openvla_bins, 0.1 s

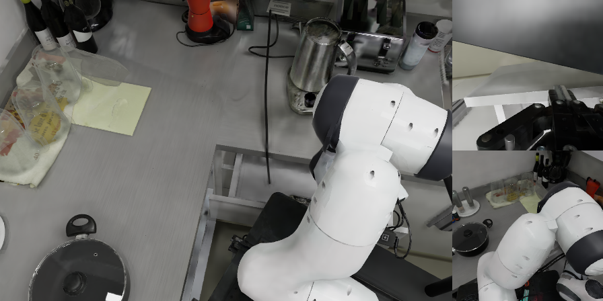R 405 220 1160, 15 51 85, -92 -24 31, 0. Camera 1142, 0 -49 -87

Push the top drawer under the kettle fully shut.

128 130 130 128 128 128 1
